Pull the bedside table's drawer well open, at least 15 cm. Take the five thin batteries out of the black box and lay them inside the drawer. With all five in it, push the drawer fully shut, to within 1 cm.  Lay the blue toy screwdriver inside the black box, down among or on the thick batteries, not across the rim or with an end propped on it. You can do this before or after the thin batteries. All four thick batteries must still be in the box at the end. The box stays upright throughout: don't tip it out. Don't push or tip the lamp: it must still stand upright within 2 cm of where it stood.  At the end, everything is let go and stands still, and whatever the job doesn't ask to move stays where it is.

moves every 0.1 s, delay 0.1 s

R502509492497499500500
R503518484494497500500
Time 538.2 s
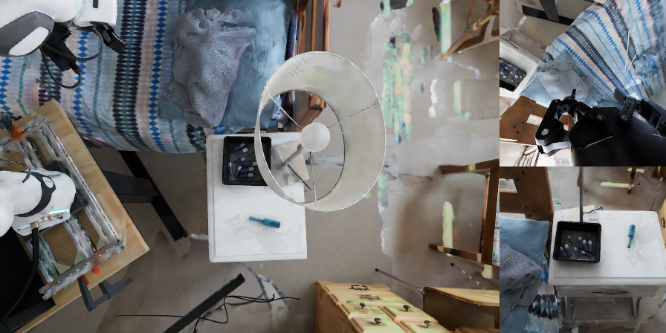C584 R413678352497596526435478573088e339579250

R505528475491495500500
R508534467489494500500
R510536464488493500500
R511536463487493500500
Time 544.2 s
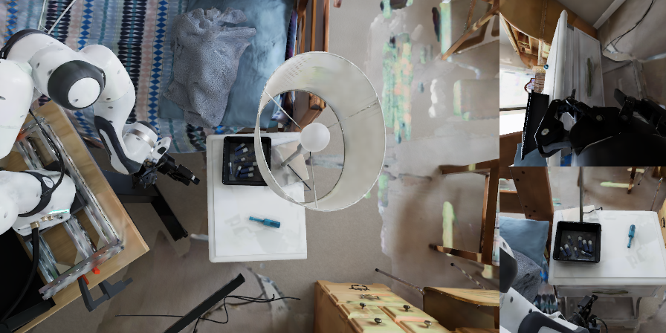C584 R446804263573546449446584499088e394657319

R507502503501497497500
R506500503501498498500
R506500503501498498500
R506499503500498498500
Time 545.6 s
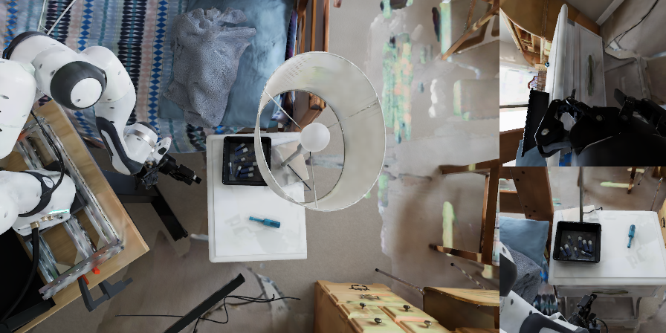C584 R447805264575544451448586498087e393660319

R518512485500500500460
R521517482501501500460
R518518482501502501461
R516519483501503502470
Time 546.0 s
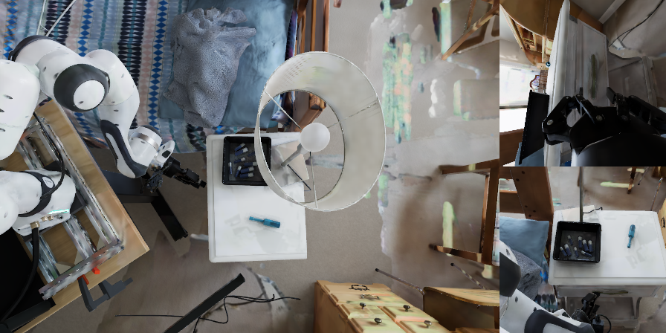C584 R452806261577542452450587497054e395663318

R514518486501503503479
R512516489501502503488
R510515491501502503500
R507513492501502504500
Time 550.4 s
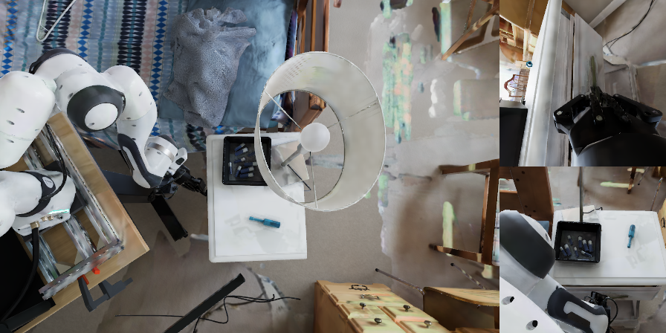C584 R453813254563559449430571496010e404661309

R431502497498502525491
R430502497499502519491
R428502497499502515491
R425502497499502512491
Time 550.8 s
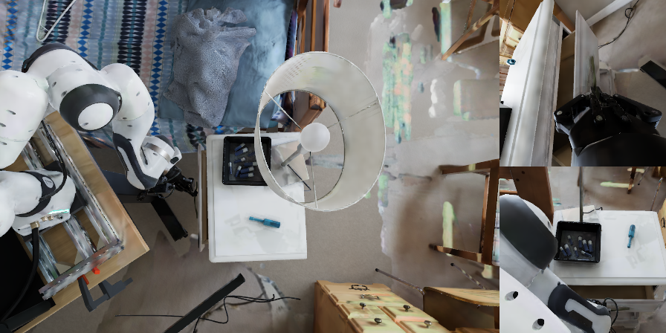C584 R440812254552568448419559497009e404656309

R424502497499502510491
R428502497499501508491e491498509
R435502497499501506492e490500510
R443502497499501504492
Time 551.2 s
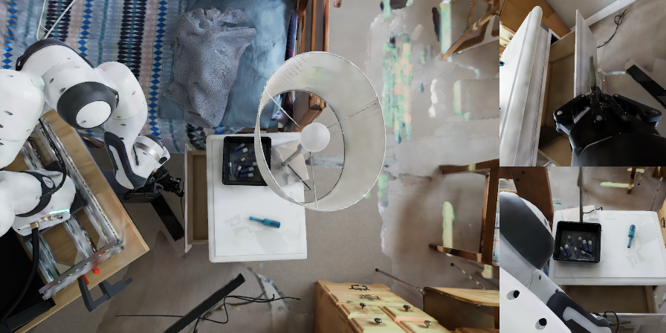C584 R426812254547571448416553497009e403654310

R451502497499501503492
R458503497
R465503498
R471503498
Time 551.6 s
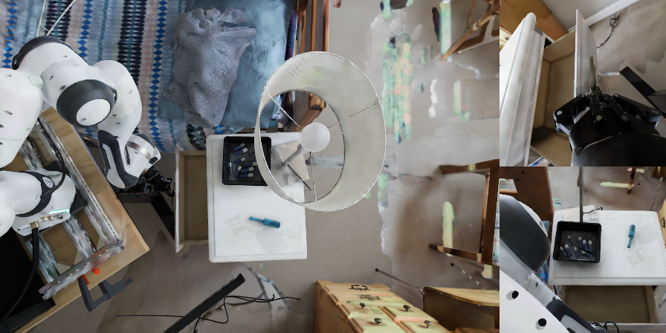C584 R420812254546572448415552497009e403654311

R478503498
R483503498
R486503498
R489503498
R492503498
R494503498
R494503498
R493503498
R493503498
R493503498
R493503498
R493503498
R493503498
R493503498
R493503498
R493503498
R493503498
R493503498
R493503498
R493503498499501501514
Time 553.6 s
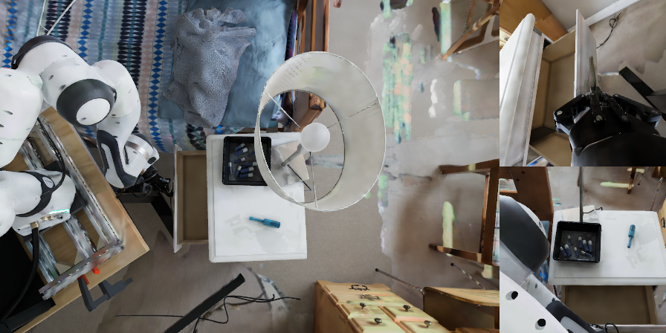C584 R419812254546572448415552497009e402654311

R493503498499501501512
R493503498499501501512
R495501498
R497499498
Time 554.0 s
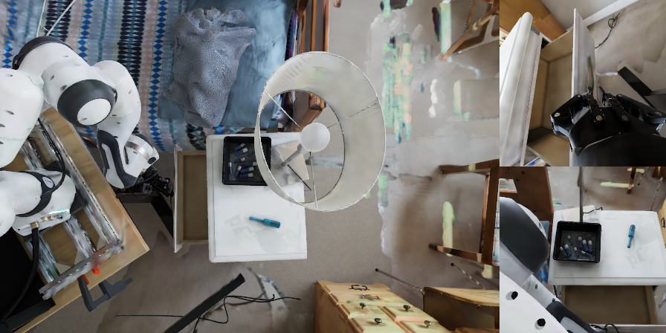C584 R418814254545572448414551497021e402654311

R497498498
R497498498
R497498498
R497498498
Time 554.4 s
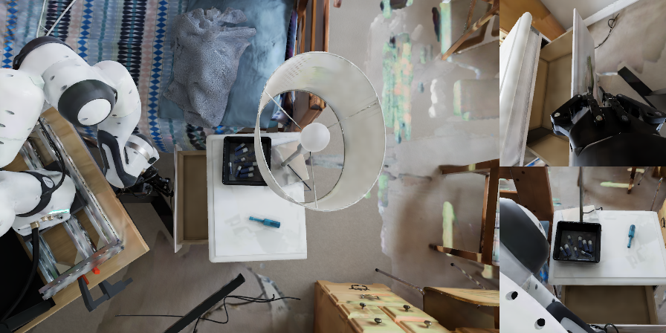C584 R418813254545572447414551497021e402655311

R497498499
R497498499
R493492506499501502500
R489486514498502503500
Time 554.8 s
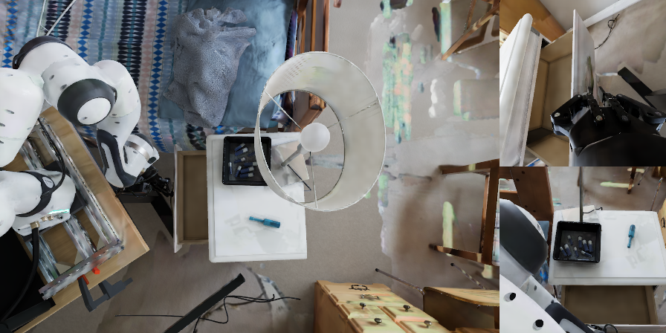C584 R418813254545572446414552497021e402654311

R496472523497503509500
R503459532497503514500
R518445538499504517500
R532434537501505518500
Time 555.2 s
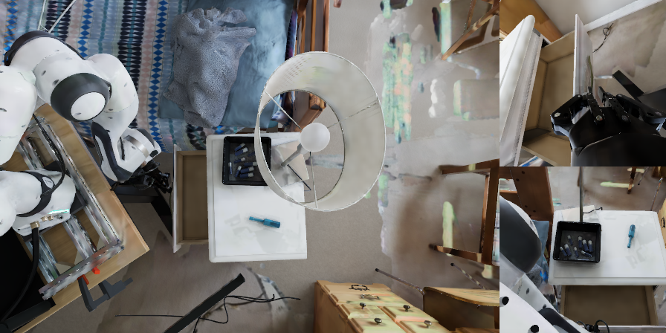C584 R417810260537572442410544498021e401649311

R541429529506509512510
R547429523511514506510
R544435516514517500507
R536441510515519497500
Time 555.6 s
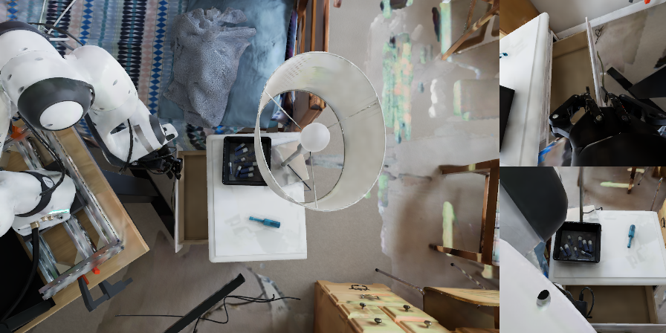C584 R429794271523579443406533509031e402630303

R528447509515520495500
R525451510515521494500
R524452512515521493500
R525453513515520493500
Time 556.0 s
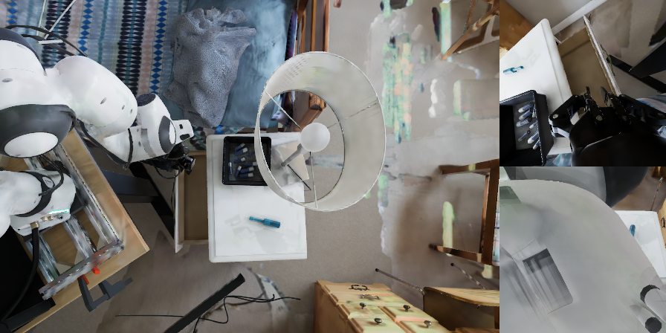C584 R441781276517586452413535533030e402617291

R525453512515520493500
R525452511515520493500
R526453511515521493500
R526453511515521493500
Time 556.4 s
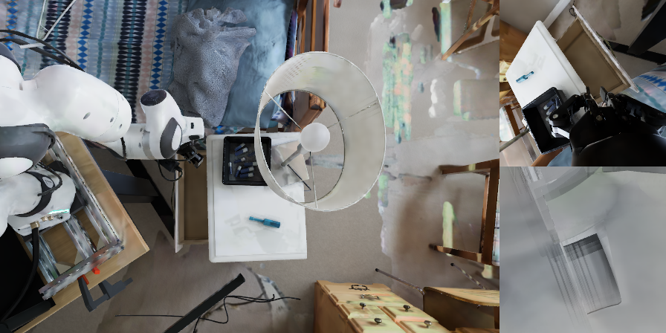C584 R450771281515591462425535556030e400608283

R527456510514520493500
R527459509514520492500
R529464507514520492500
R531468507514521492500
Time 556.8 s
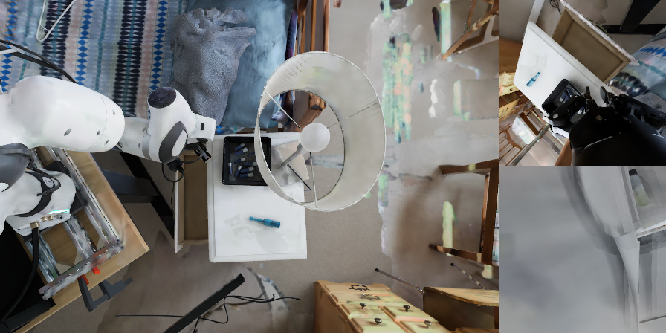C584 R462759286517595475443530577030e397602275

R534473506514521492500
R537478506514522492500
R539483505514522492500
R540487504514523492500
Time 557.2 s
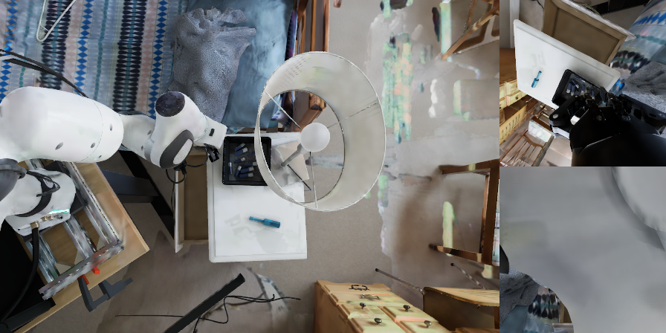C584 R472753289521597486462521590030e397600271

R539492503514522493500
R536497503512519494500
R531501502511516495500e513511497
R522503501507512497500
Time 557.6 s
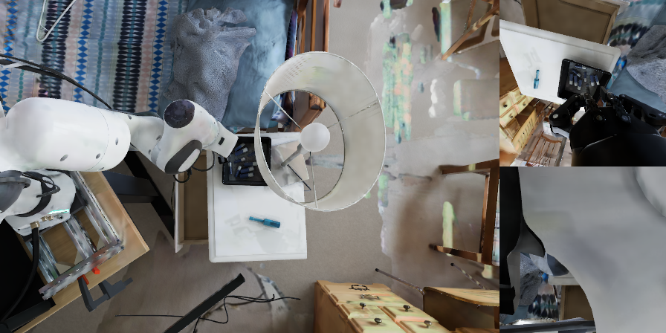C584 R483750290526596495481511598030e399602269

R518503501505510498500
R517502500504508498500
R517501499504508497500
R516501499504508498500
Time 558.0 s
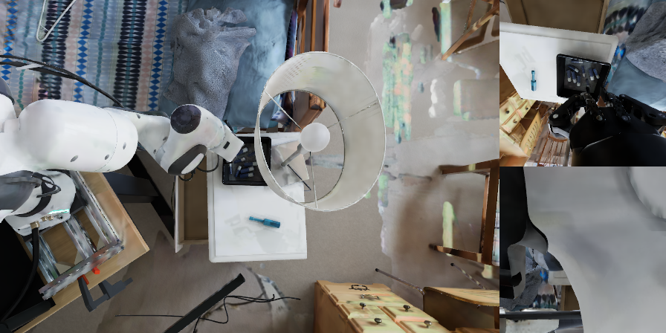C584 R487750291528596498489505599030e401604269

R514501497504507498500
R514501496503507498500
R514501497504507498500
R512501497503507499500
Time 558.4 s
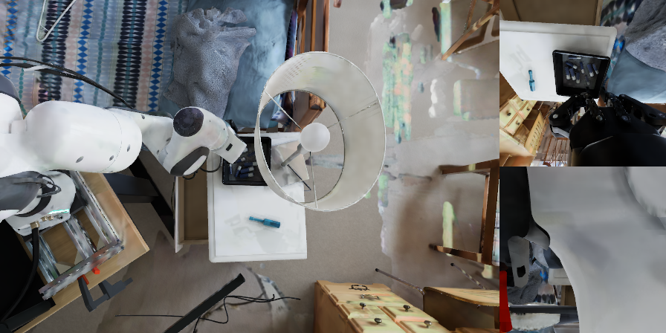C584 R490750292530595500493502600030e402605269

R509501497502505499500
R506501497501504500500
R504501497501503500500
R504501497
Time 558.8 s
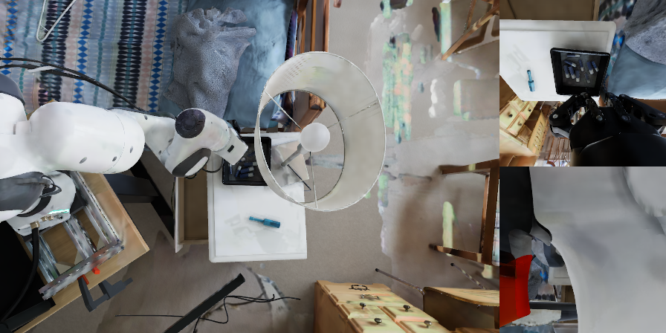C584 R492750292531595500496501600030e403606269

R503501497
R503500497
hold
hold
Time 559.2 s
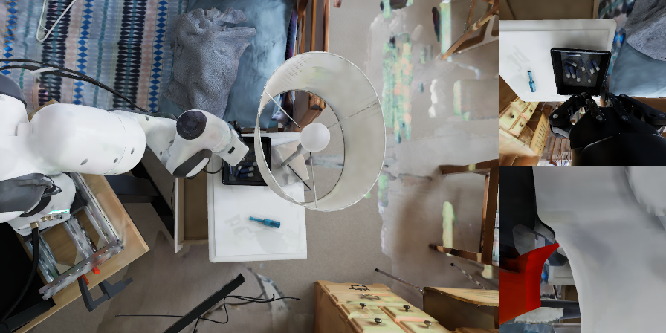C584 R492750291531595500498500600030e403606268

hold
hold
hold
hold
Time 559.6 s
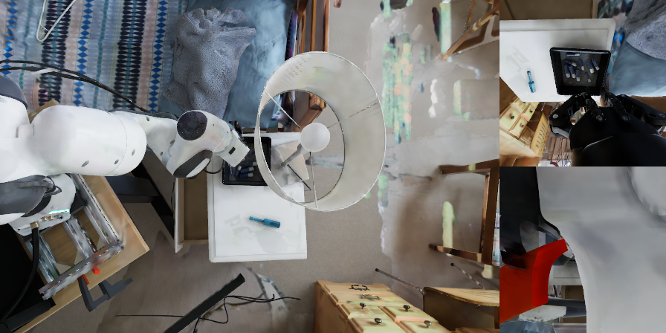C584 R493750291531595501499499600030e403606268

hold
hold
hold
R501504499498497501494
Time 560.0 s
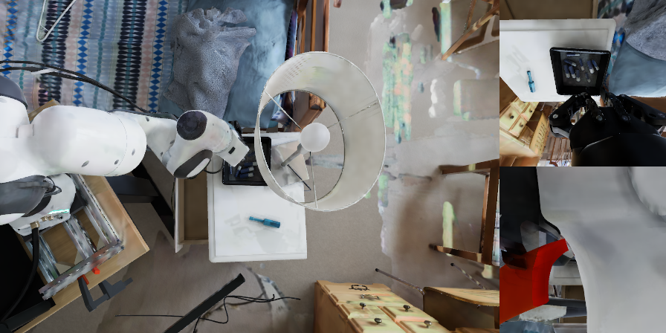C584 R493750291531595501498500600030e404606268

R503508499498493502494
R507514499497488502500
R509518498496484503500
R510519497496484502500
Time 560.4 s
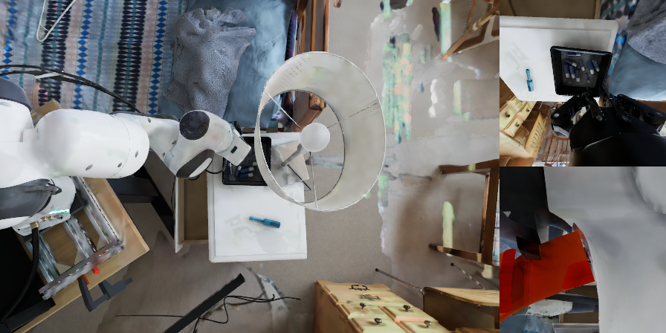C584 R493752291530595501493501600024e405607266

R510517499497486502500
R508515500497487502500
R507513501498488502500
R506511501498489502500
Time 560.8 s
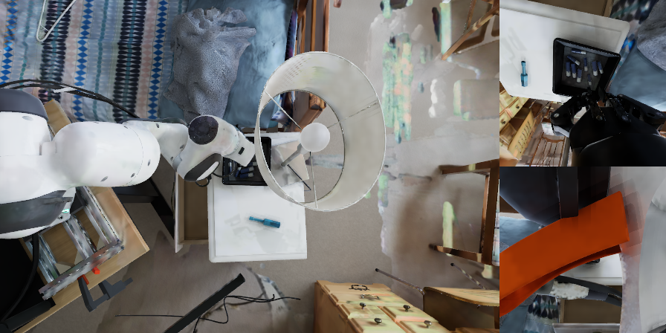C584 R495757290527596502480504598024e409612263

R506511501498489501500
R505511500497489501500
R504508501498491501500
R502506501499494501500
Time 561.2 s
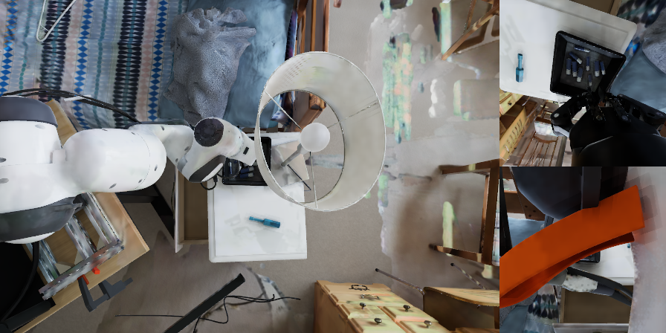C584 R497759290526596502473505596024e411614261

R501503502499496501500
R500502501499496501500
R500502501499497500500
R499502501499497500500
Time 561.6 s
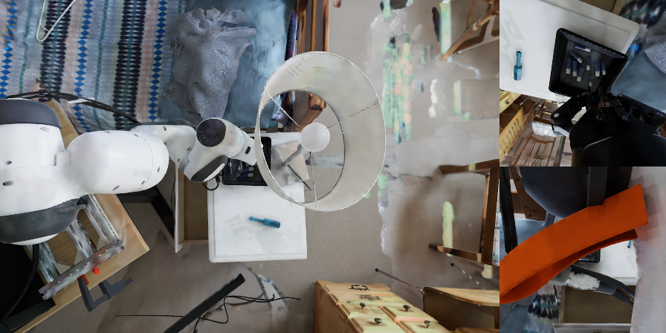C584 R497760290526597502470506595024e412615260

hold
hold
hold
hold
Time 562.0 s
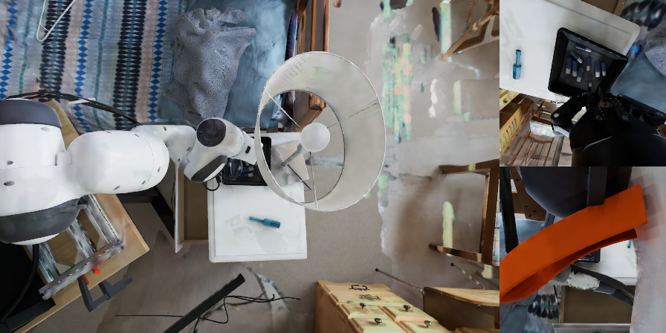C584 R497761290525597502468506595024e412615260

hold
hold
hold
hold
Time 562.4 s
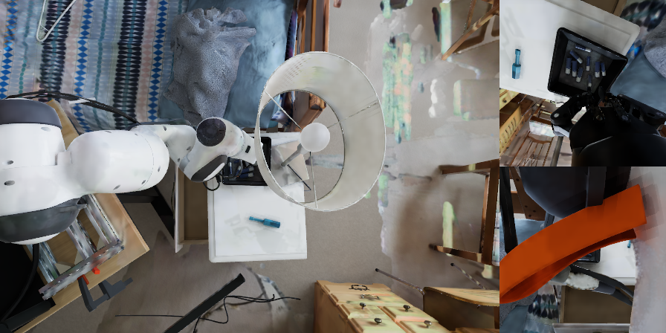C584 R497761290525597502468506594024e412615261

hold
hold
hold
hold
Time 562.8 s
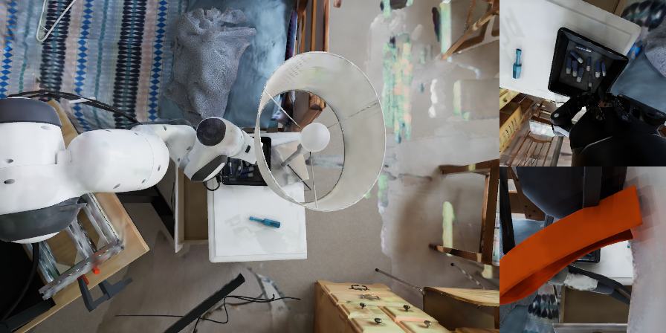C584 R497761290526597502468507594024e412615261

hold
hold
R502506501500500501500
R503514500
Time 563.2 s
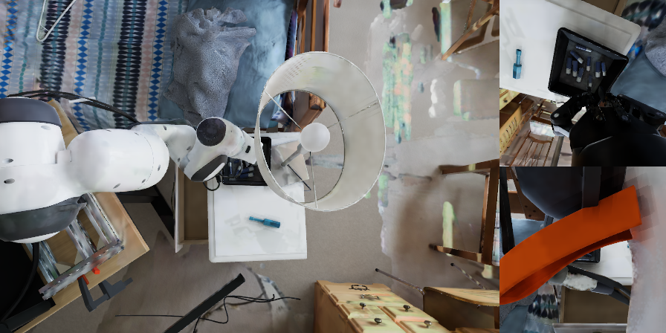C584 R497761290525597502468506595024e412616261

R505526500499498502500
R506534500498497503500
R507532500498497503500
R508530500498498502500
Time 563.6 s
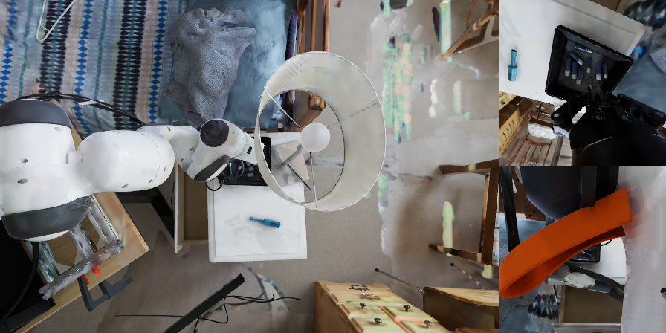C584 R498768290524597502467506594024e415620262

R508526500
R507522499
R506518500
R506515500
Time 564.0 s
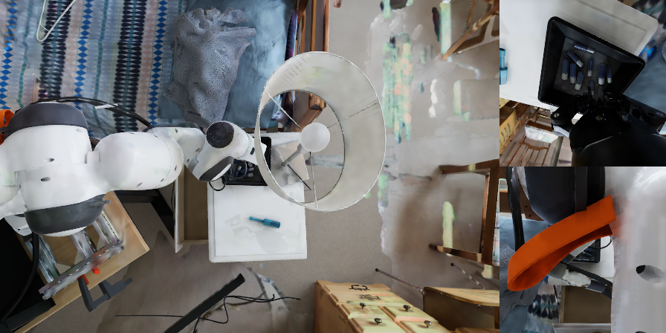C584 R499774290523597501467507594024e418626262

R505513500
R505510500
R504510499
R503510499
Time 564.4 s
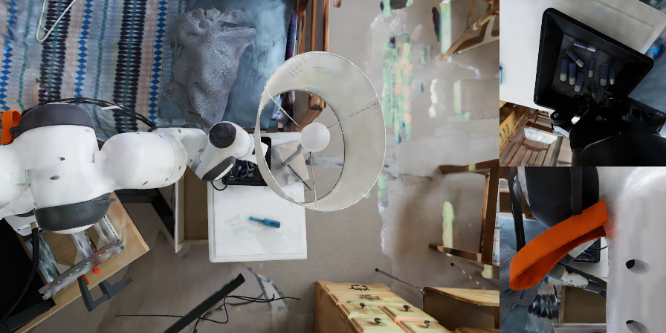C584 R500777290523597501467507594024e419629263

R503510499
R502508500
R502505500
R502503500
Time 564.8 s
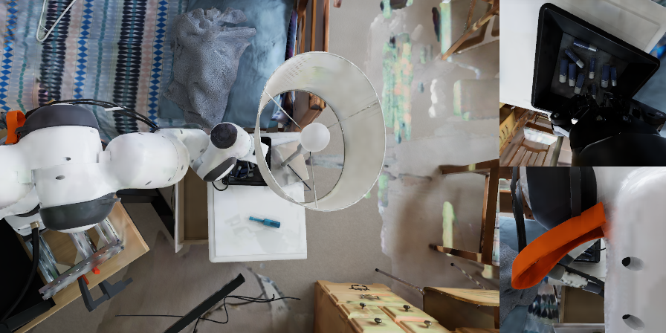C584 R501779290523597501467507594024e419630263

R501503500
R501503500
R501503500
R501503500
R500504499
R500504499
R500503499
R500503499
R500503499
R500503499
R500503499500500501476
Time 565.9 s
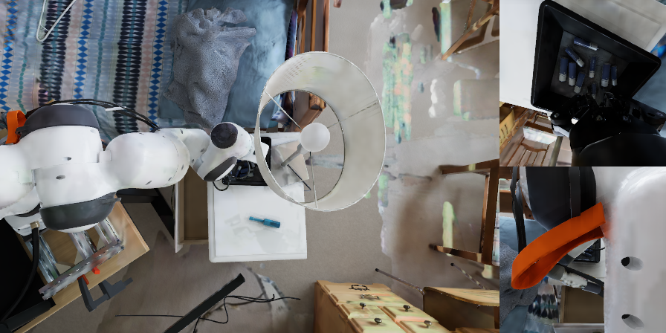C584 R501779290523597501466507594024e419631263

R500503499500500501476
R500504499500500501479
R499504498500500501488
R499503498500500501491
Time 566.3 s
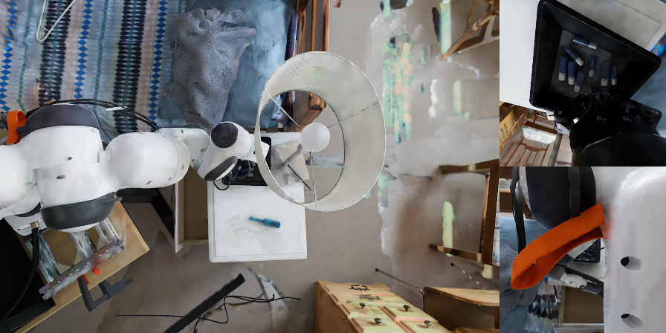C584 R501779291523597501466507594009e419630263

R499503498500500501491
R499503498500500501491
R499503498
R499503498
R499503498
R499503498
R499503498
R499503498
R499503498
R499503498
R499503498
R499503498
R499503498
R499503498
R499503497
R499503498
R499503498
R499503498
R499503498
R496493497
R494483497
R487464497
R480445496
R464444495500503502491
R448450493500504503491
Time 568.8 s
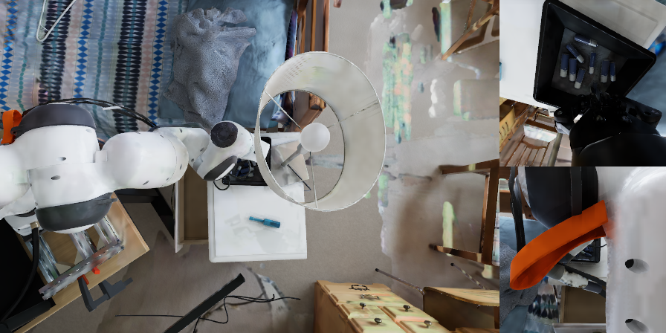C584 R502773291524597501466507594009e417626263

R437461492501506503491
R431472492501507503491
R432479492501508502491
R433482493501508501491
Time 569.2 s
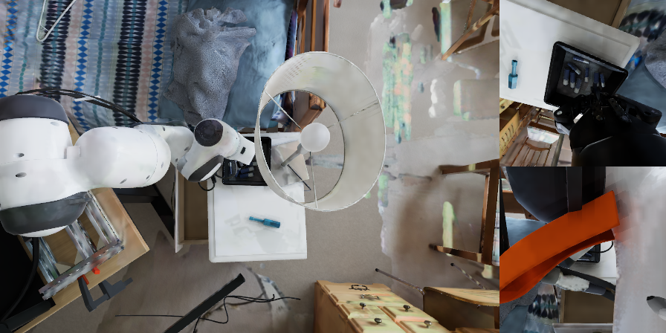C584 R487767289521598500469506595009e412616264

R435488493502509501491
R437493492502510501491
R440497491502510501491
R444503491503511501491
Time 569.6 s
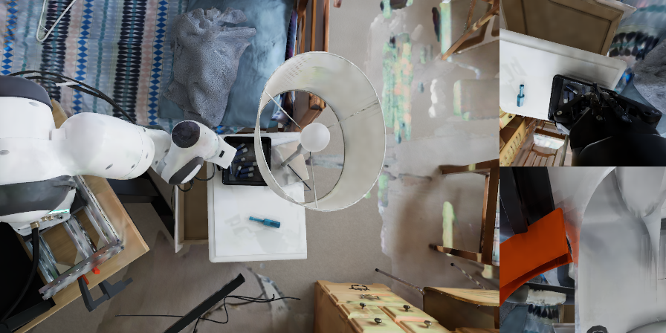C584 R472770287519598498477506597009e408613270

R447508491503512501491
R448514491503513501491
R451522491503513502491
R455527492504514502491
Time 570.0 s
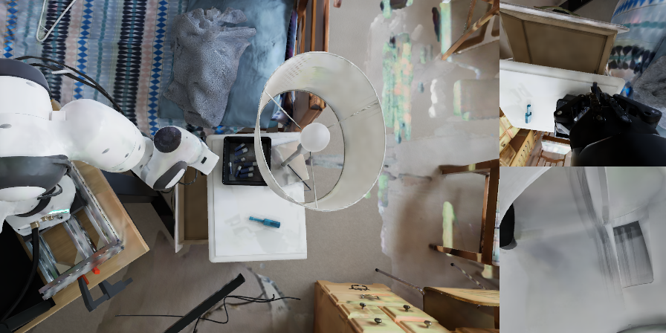C584 R460775283518598497486506599009e407615278

R458529493504514501491
R464532492504515501491
R468535492504515501491
R472536493504516502491
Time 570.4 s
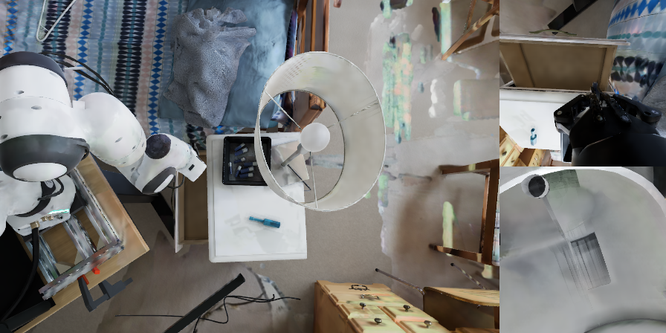C584 R449787280515599496497504600009e410624284

R480539494504515501491
R488542497504515501491
R492544500504515501491e518541493
R495547503505513501491e518544490
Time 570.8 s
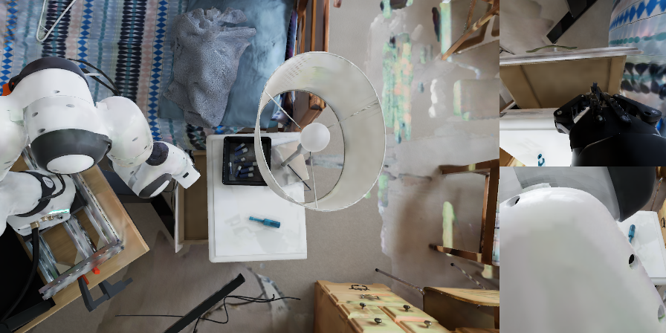C584 R445799276513599494509505599009e414636287

R497547505505510501491
R499543504505507500491
R500532504504507499491
R500527507504506499491
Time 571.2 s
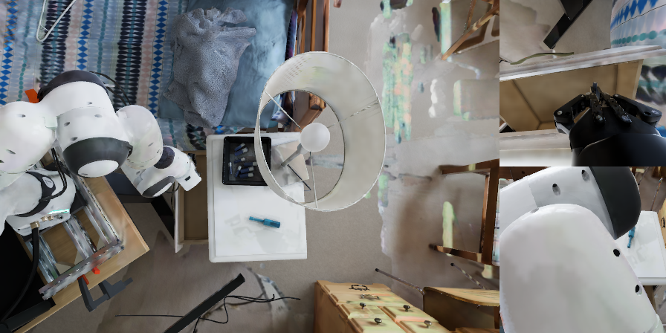C584 R444813275511599494514504599009e418648286

R500521509504505499491e506521491
R500518510504505499491
R500514509504504499491
R500511507504503499491
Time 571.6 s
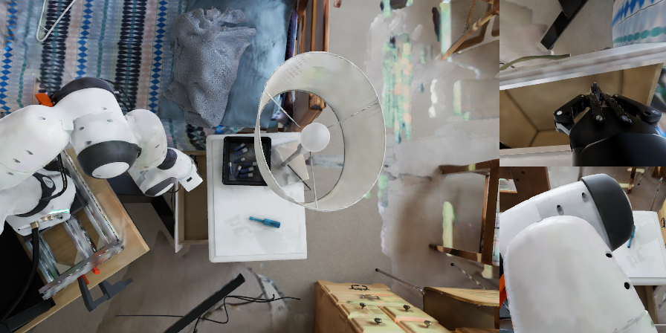C584 R443820275511599494517504598009e419656286

R500508506504502499491
R500506506504502499491
R500505506504502500491
R499504506504502500491
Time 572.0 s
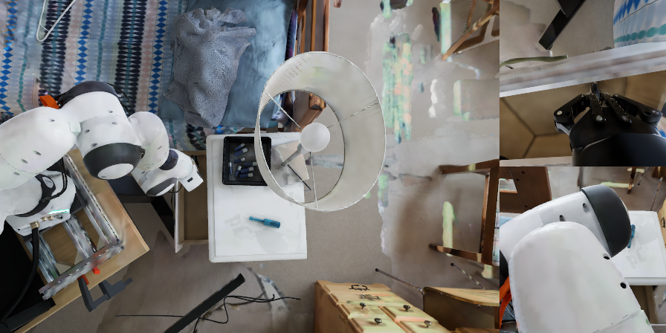C584 R444825275512599494517504598009e419660286

R499503507504502500491
R499500506504502500491
R499497507504502500491
R499495507503502500491
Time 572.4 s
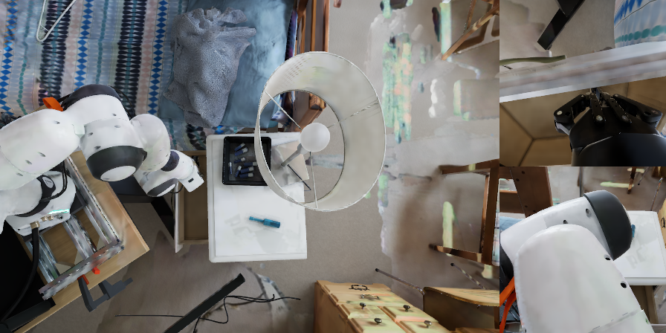C584 R444827275511599495517503598009e419663285

R499494507503502500491
R498493507503502500514
R498494506503502500508
R498493505503502500509
